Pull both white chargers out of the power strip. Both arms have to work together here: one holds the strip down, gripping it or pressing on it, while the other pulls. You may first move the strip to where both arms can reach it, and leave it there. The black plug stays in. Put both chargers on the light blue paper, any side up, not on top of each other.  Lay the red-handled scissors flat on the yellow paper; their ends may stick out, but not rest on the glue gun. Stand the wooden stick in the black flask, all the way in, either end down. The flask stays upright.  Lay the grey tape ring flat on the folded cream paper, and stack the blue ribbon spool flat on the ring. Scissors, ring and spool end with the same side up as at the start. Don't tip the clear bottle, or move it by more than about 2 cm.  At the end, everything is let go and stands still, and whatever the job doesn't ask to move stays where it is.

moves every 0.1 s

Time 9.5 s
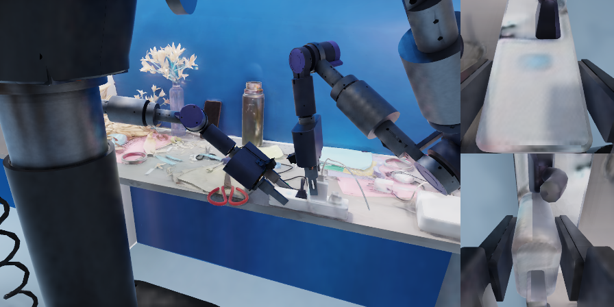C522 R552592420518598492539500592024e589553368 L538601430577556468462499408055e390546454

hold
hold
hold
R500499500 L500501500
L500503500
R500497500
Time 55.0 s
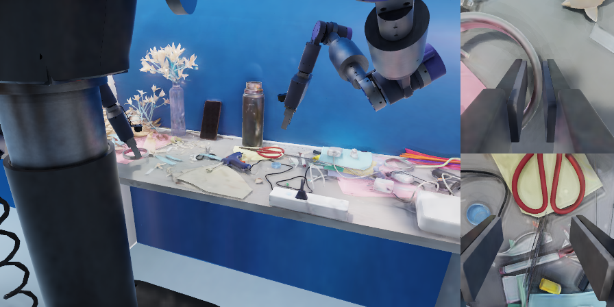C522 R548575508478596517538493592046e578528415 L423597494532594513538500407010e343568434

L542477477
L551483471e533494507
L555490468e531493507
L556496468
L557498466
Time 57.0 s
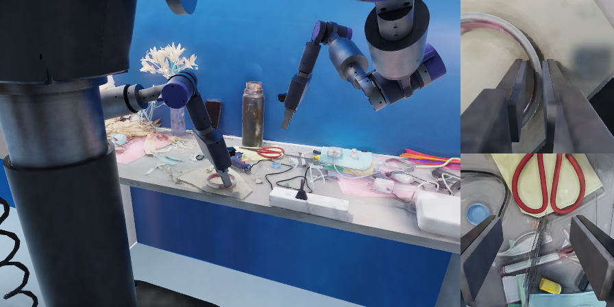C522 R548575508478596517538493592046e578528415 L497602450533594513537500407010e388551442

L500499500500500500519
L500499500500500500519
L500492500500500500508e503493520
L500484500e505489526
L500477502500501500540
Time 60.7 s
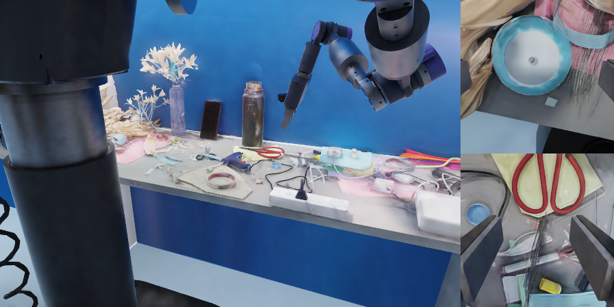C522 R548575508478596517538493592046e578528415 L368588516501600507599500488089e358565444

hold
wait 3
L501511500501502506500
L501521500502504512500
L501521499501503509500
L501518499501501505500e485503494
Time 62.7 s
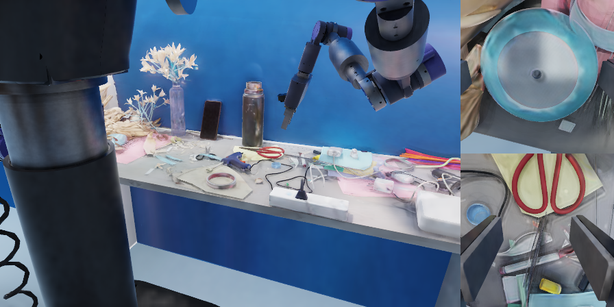C522 R548575508478596517538493592046e578528415 L366600516493599508598508483089e348567441

L500505500499499491500
L503505499498500492500
L502503499499500496481
L500500500500500499481
L500500500500500500486e493500502
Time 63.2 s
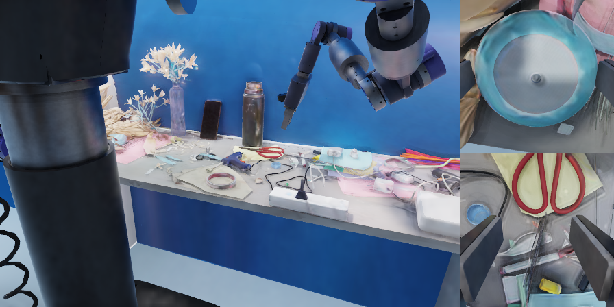C522 R548575508478596517538493592046e578528415 L366601517502600508599499484084e346568440

L500500500500500500486e493500501
L500501499500500500486
L499501500
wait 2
L500498498
L501497496
L501498493
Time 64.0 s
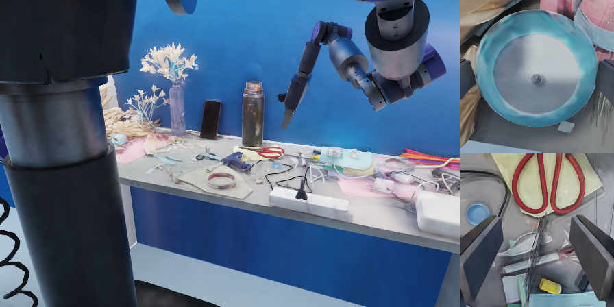C522 R548575508478596517538493592046e578528415 L366600516502600508599499483084e345568439

L500499491
L500500492
L501500492
L501500491e492501496
L501500494e490501498
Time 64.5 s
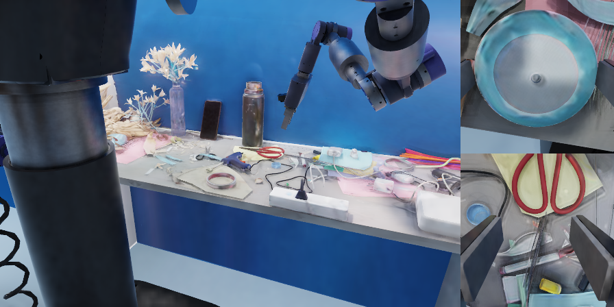C522 R548575508478596517538493592046e578528415 L367600511502600507599499483084e344568436

L499501497500500500514
L499500499500500500506
L500502499
L500504499
L500504499
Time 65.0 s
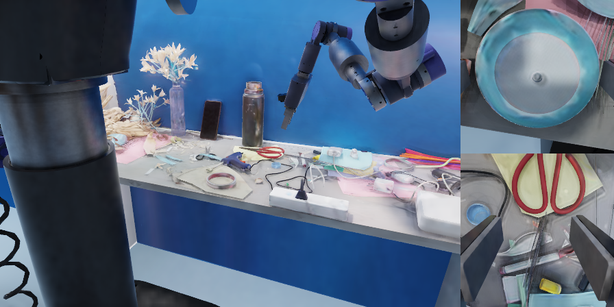C522 R548575508478596517538493592046e578528415 L367601510502600507599499483090e342568435

L500503499
L500501500500500500480e493500502
L500500500500500500480e493500503
L499500500500500500486
L500500500500500500486
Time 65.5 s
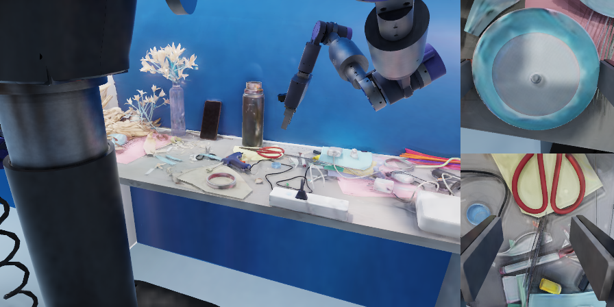C522 R548575508478596517538493592046e578528415 L367601510502600508599499483084e340568436

L500501499500500500486
L500500500
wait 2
L499493497
L499486495
L501477492
L502470488
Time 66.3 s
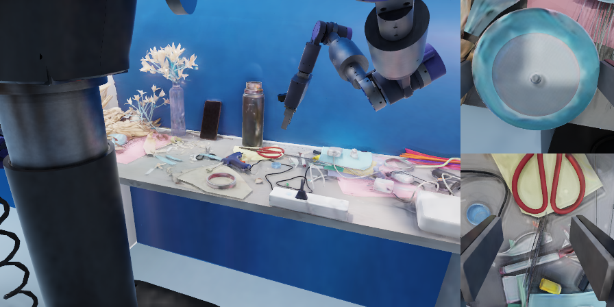C522 R548575508478596517538493592046e578528415 L366594507502600507599499483084e342568436

L515474484
L529480481
L544487477
L553491474
L557493474500503500490e525495493
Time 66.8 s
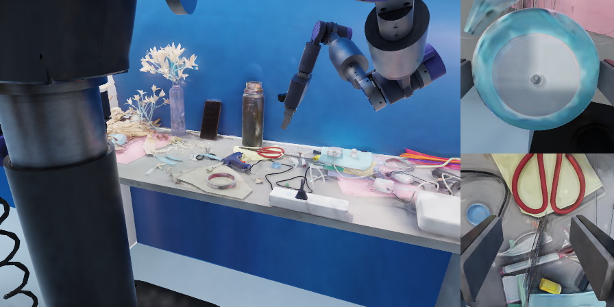C522 R548575508478596517538493592046e578528415 L383586497502600508599499484084e354567434

L558495476500506500490e521495498
L560497478500512500490
L563498480500516500490
L563498481500517500490
L563498481500518499490e518491518
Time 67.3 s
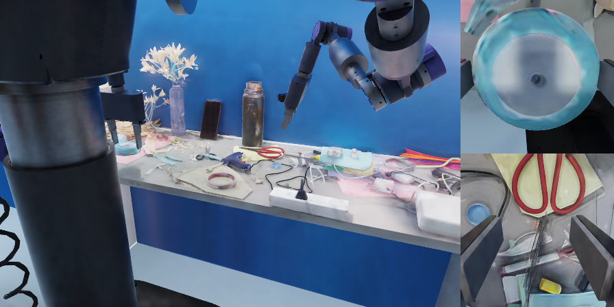C522 R548575508478596517538493592046e578528415 L416585485502600507593500463084e368563433

L564499481500518499490e517490524
L562499483500518500490
L563498483500518500490
L564498482500519500490e530480521
L564498481501519500490e529478525
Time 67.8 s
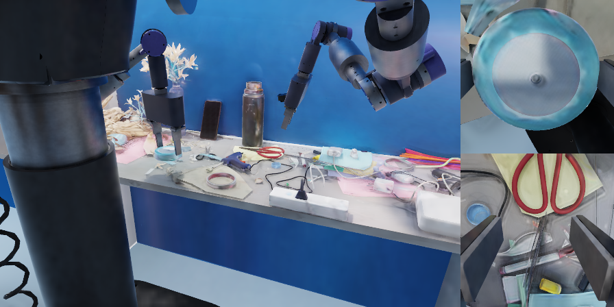C522 R548575508478596517538493592046e578528415 L455585473505600504571499430084e383554444

L563498483501518500490
L560501484500515500490
L558503482500513500490
L550509483500508500490e523471525
L542514487501503500490e519472524
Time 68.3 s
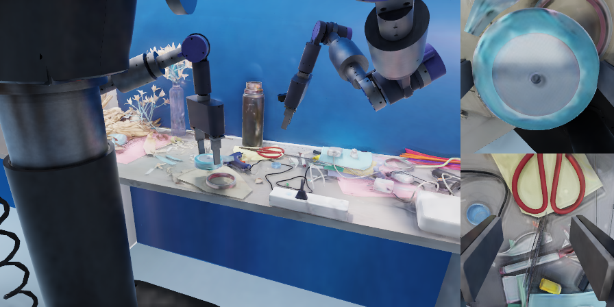C522 R548575508478596517538493592046e578528415 L483587463506600503554499416084e399541452

L529516491
L519517495
L510514496
L503509499
L501504500e498496512
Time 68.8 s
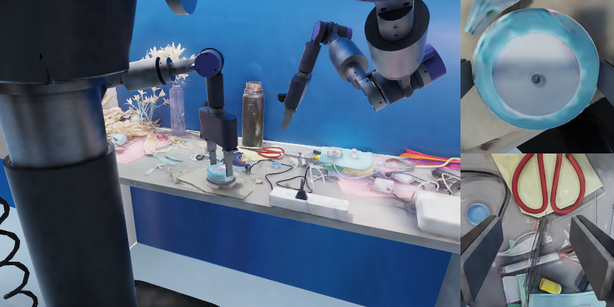C522 R548575508478596517538493592046e578528415 L493596460506600503553500415084e403535455

Le498495512
L499500503
hold
hold
hold
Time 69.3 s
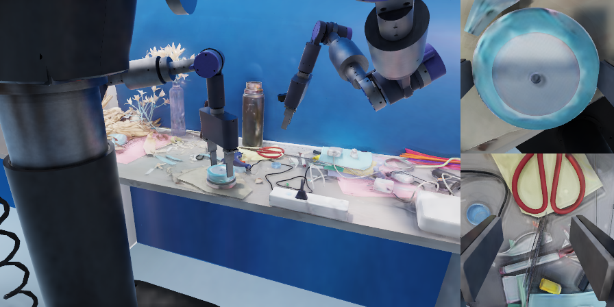C522 R548575508478596517538493592046e578528415 L493596460506600504553500415084e403533458

L500500500500500500514
L500500500500500500506
L500492500e499492514
L500485500e500488519
L500470502
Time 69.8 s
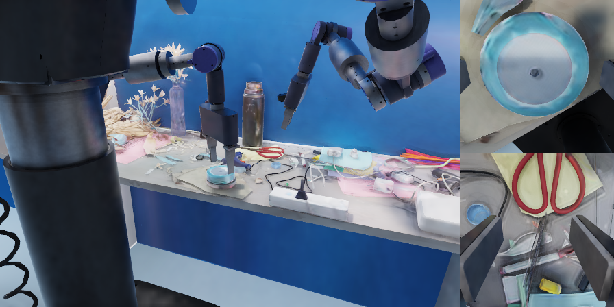C522 R548575508478596517538493592046e578528415 L493591460506600503553500415091e403530462

L500459501
L501459501
L501463501e506478518
L500480500e502484515
L500494502
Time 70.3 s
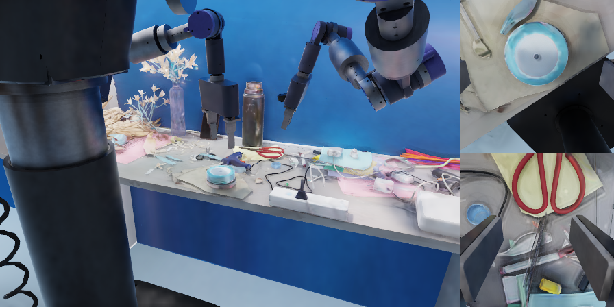C522 R548575508478596517538493592046e578528415 L493574460507600504553500415091e406522468

hold
hold
hold
hold
hold
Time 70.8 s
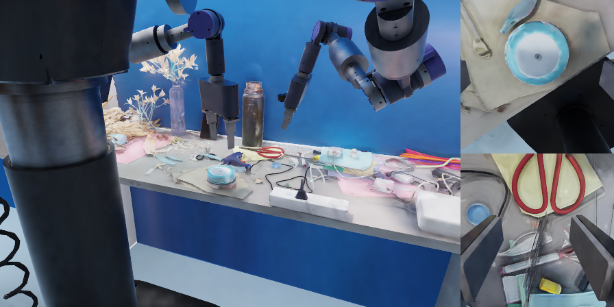C522 R548575508478596517538493592046e578528415 L493574460507600504553500415091e406522468

hold
hold
hold
hold
hold
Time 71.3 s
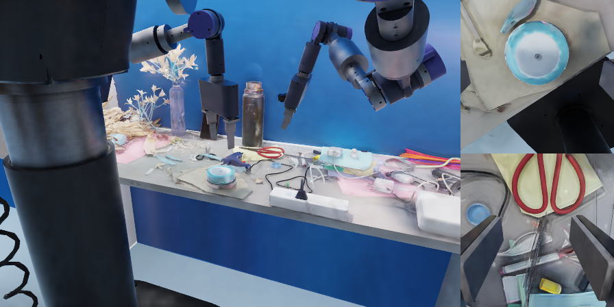C522 R548575508478596517538493592046e578528415 L493574460507600504553500415091e406522468

hold
hold
hold
hold
hold
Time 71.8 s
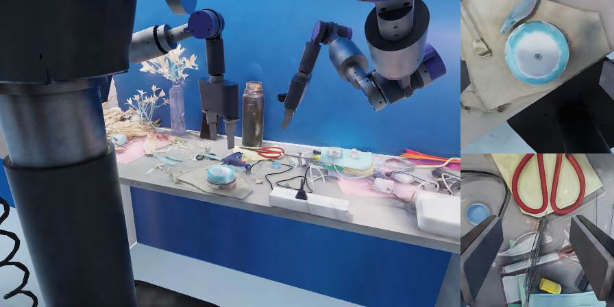C522 R548575508478596517538493592046e578528415 L493574460507600504553500415091e406522468

done
